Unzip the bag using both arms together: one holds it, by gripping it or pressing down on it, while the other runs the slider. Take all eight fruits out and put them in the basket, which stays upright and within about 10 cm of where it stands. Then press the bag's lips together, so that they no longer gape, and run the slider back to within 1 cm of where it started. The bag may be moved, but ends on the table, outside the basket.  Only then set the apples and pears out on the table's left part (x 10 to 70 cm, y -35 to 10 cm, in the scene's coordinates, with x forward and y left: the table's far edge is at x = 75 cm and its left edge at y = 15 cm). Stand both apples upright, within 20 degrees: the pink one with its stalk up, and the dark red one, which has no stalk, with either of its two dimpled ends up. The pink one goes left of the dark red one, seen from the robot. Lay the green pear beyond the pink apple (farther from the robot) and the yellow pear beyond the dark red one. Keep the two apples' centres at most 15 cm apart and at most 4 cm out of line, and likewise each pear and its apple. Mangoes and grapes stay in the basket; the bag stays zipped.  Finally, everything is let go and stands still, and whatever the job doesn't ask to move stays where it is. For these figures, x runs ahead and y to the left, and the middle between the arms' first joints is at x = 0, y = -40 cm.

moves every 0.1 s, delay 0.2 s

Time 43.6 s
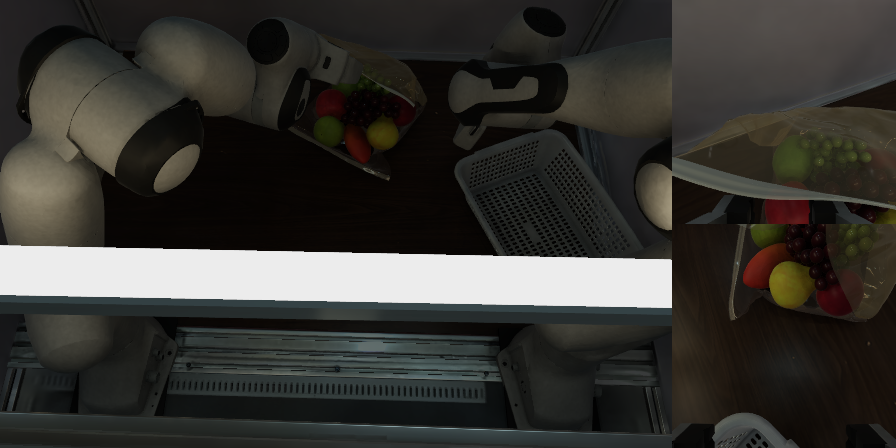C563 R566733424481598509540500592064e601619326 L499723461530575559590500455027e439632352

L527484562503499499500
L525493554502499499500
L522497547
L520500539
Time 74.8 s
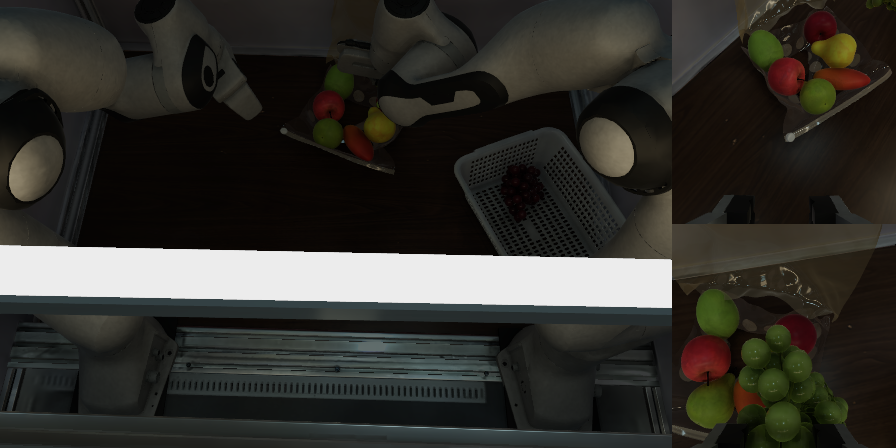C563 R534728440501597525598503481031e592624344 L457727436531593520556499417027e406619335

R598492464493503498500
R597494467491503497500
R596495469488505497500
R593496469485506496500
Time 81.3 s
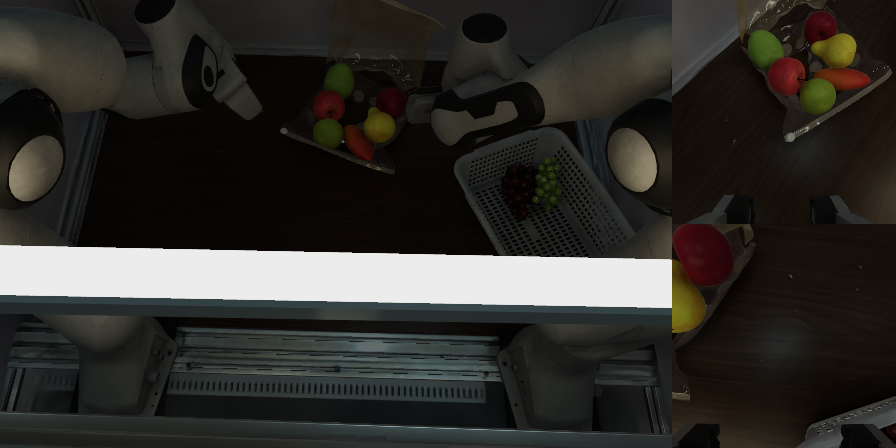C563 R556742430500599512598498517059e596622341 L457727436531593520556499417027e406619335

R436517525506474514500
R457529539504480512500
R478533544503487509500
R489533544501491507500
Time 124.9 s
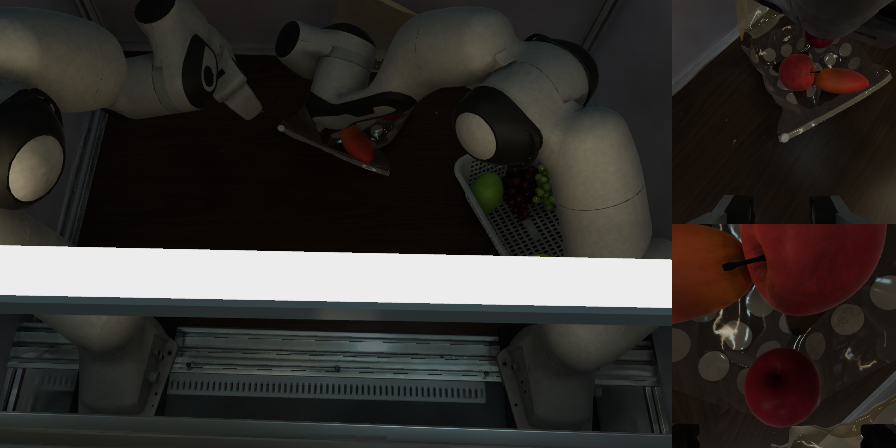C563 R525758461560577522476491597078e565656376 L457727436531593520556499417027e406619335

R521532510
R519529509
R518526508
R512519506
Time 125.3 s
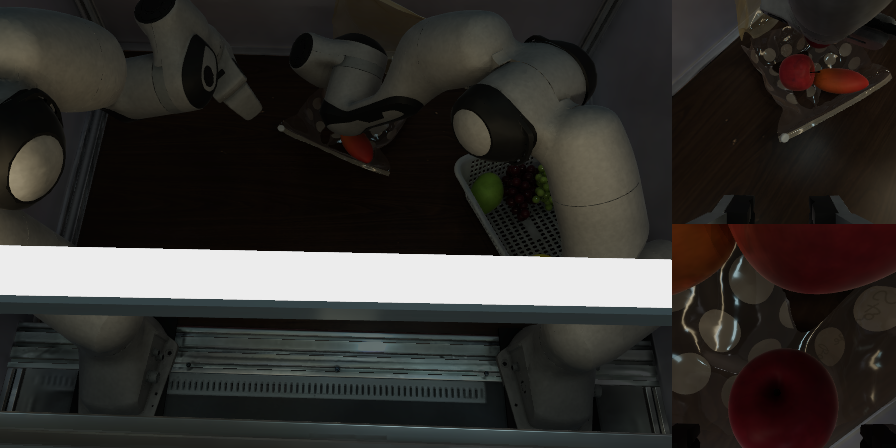C563 R532767463561576522476492597078e565659378 L457727436531593520556499417027e406619335

R507512504
R503507502
R502505502
R502505502
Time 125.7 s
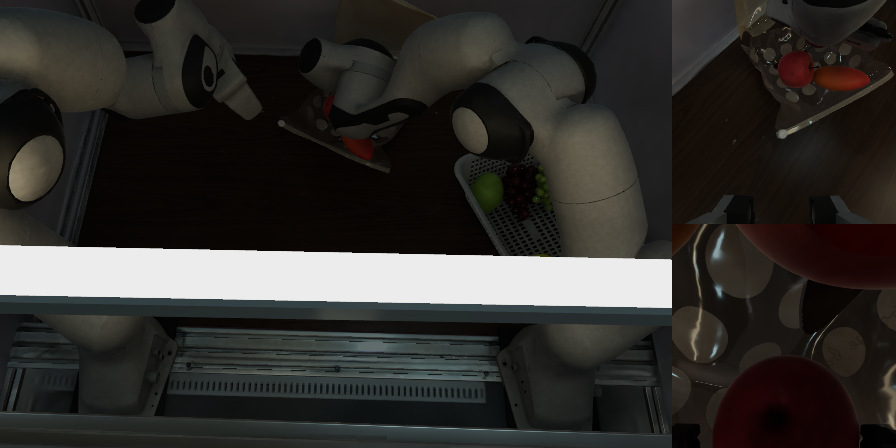C563 R534770464561576522476492597078e566660380 L457727436531593520556499417027e406619335

R503505501
R503504500
R502502500
hold
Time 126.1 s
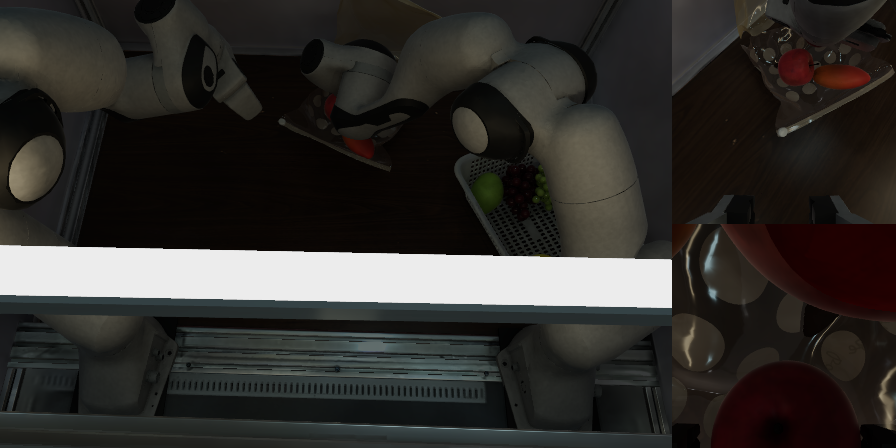C563 R535772464559577522476491597078e566660380 L457727436531593520556499417027e406619335

hold
hold
hold
R500500499500500500495
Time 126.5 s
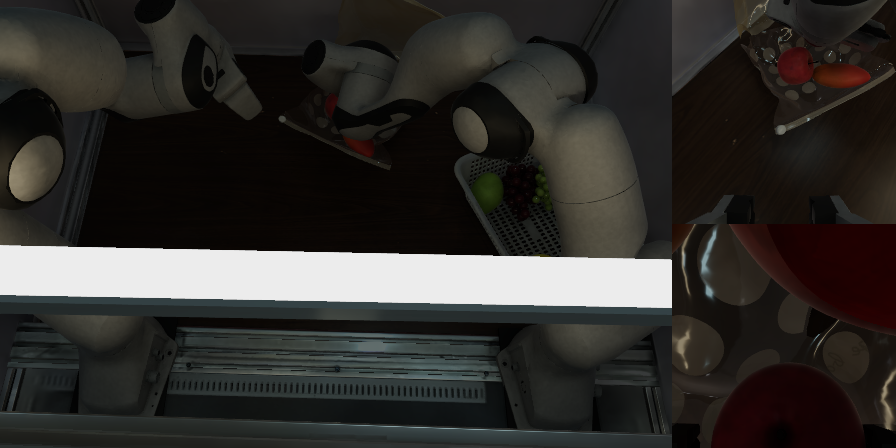C563 R535772465559577522475491597078e566660380 L457727436531593520556499417027e406619335

R500500499500500500495
R500500499500501500494
R500499500500500500494
R500499500500500500494
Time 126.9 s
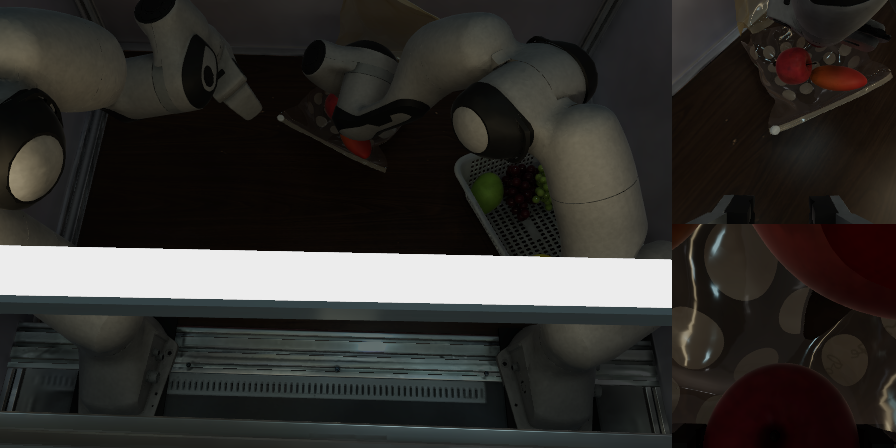C563 R535772464559577522476491597069e566660380 L457727436531593520556499417027e406619335

R500499500500500500495
R500499500500500500495
R500499500500500500507
hold
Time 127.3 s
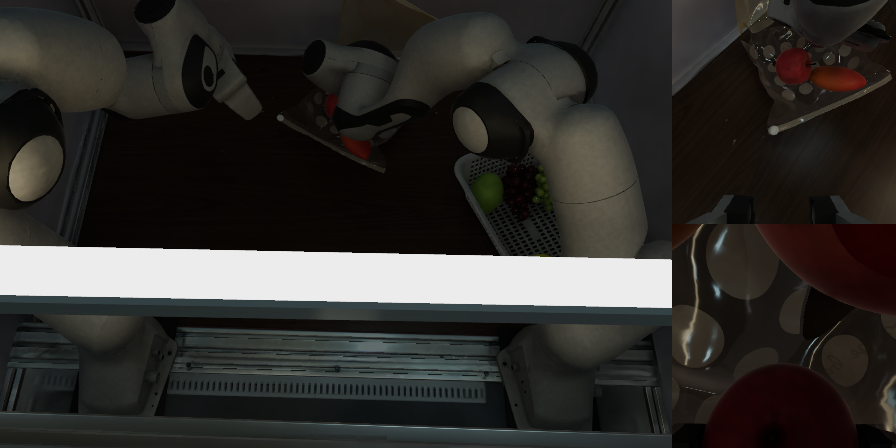C563 R535772464559577522476491597069e566660380 L457727436531593520556499417027e406619335

R495485497
R490471495
R483452483499497502500
R477438471497493504500
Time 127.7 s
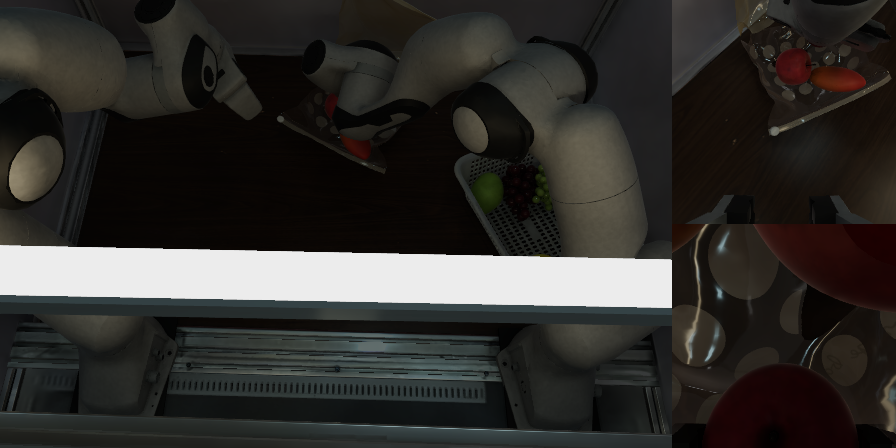C563 R534770465559578523476490596069e567658379 L457727436531593520556499417027e406619335

R474429458493487507500
R474425448490482509500
R491431442486476513500
R509440440483471516500
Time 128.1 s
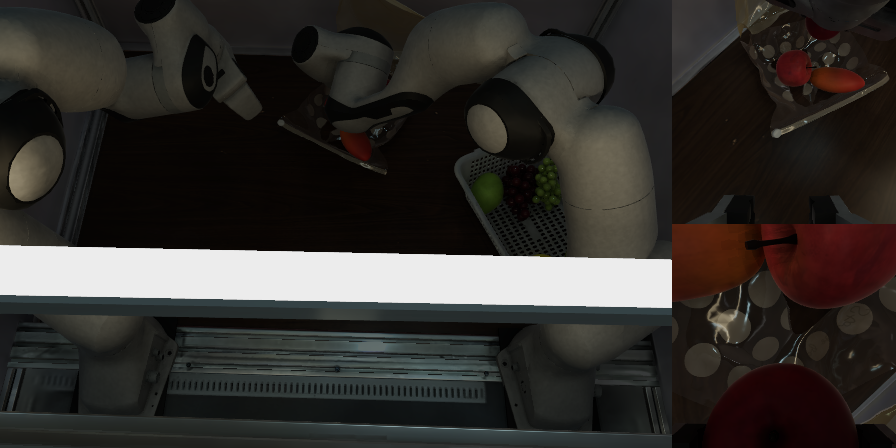C563 R525753458551581527466490594069e571648371 L457727436531593520556499417027e406619335

R542461442482470516500
R567478444482470515500
R582491444482470513500
R585496443481471512500
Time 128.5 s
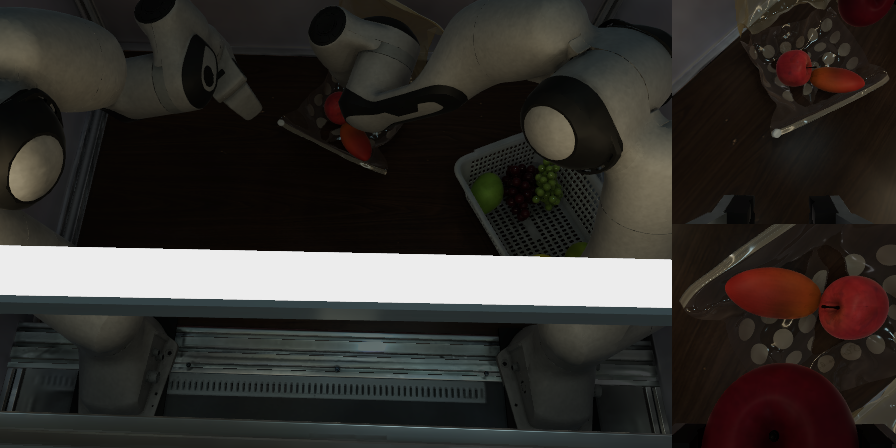C563 R528739444529592525441496581069e582632357 L457727436531593520556499417027e406619335

R582496442481471510500
R576494444482471510500
R552493458489478507500
R551492459488478506500
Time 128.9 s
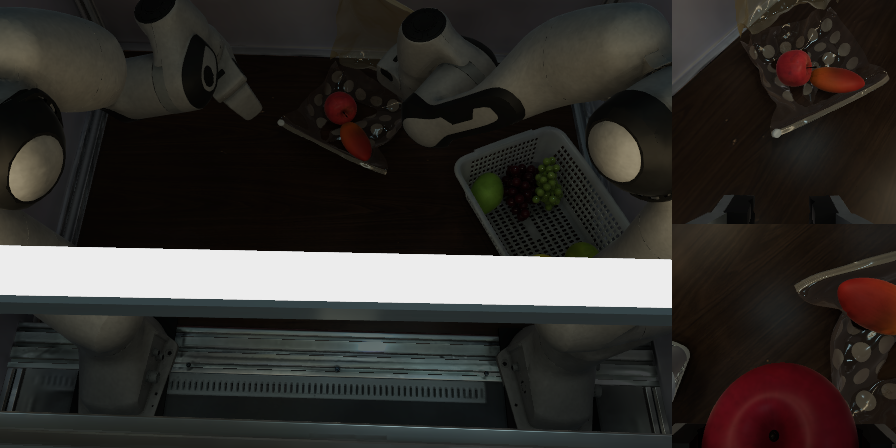C563 R553740429512599510421504561069e594622342 L457727436531593520556499417027e406619335

R555494457486476506500
R565495453482473506500
R572494450480471505500
R573493449479471504500
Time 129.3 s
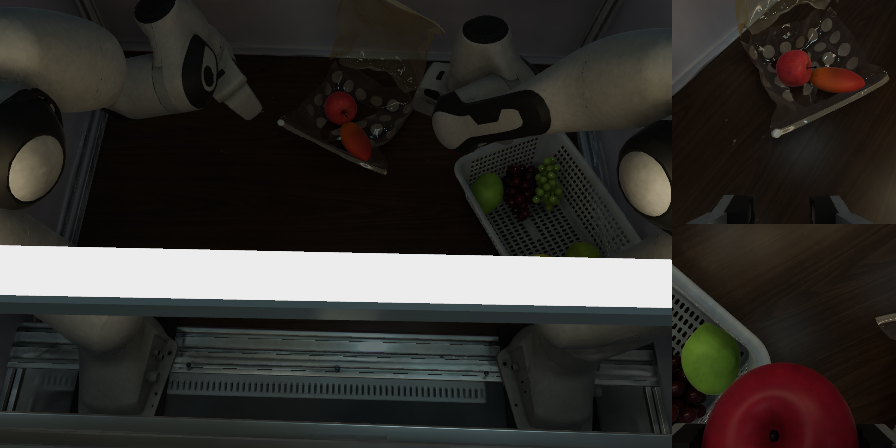C563 R570740418507600498409507540069e599619329 L457727436531593520556499417027e406619335

R571493449479471503500
R568498449478470501500
R568503450478468500500
R559524455481472498500
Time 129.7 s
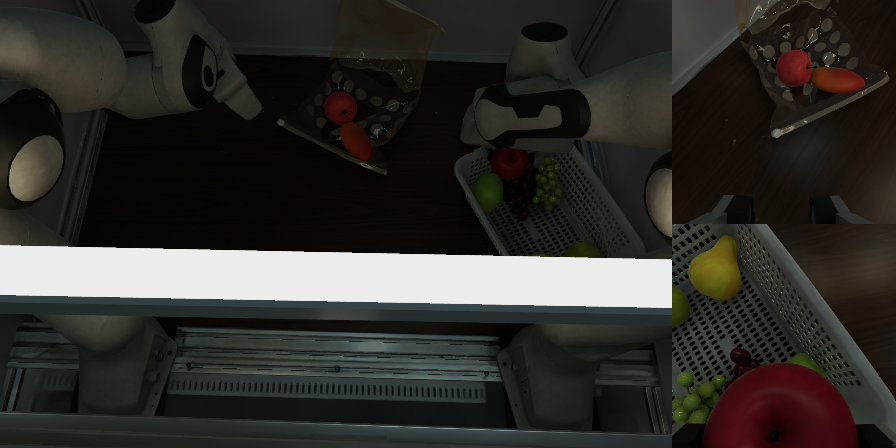C563 R593739403508597478401511511069e604618321 L457727436531593520556499417027e406619335

R550542459484477498500
R536557465487482498500
R527566472489486499500
R517562481492490500500
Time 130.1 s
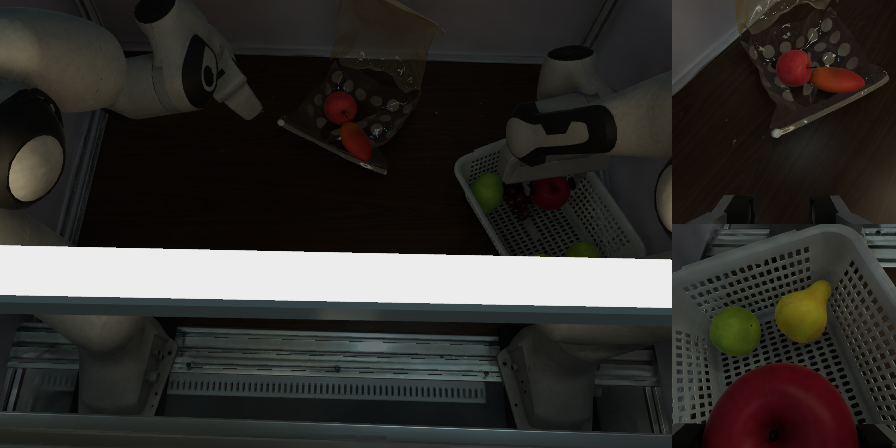C563 R609748390518592466402514485069e605619322 L457727436531593520556499417027e406619335

R513556488493493500500
R509544494495495500500
R507535498497497500500
R505527500
